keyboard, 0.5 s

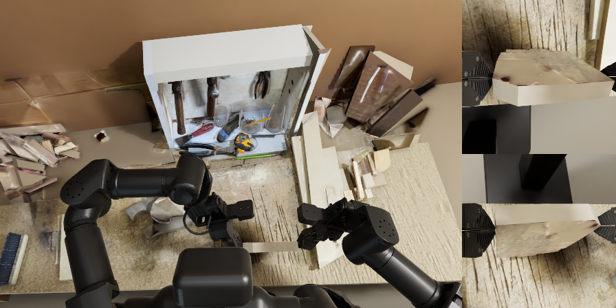R 229 1060 258, -36 92 -16, 2 17 98, 0. L 27 1067 253, 34 92 -19, -1 -20 -98, 0. Camera 1223, 0 88 48, 100 -1 0

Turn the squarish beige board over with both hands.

R> a2 s6 k5 e2 L> a1 s1 k5 e1
